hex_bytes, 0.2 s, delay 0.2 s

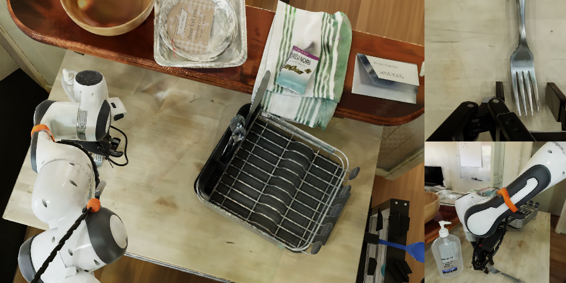R -341 1503 407, -10 94 -33, -96 0 29, 43. Camera 1518, 0 96 28, 100 0 0

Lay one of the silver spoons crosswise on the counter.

80A7F87DD8008008007C3
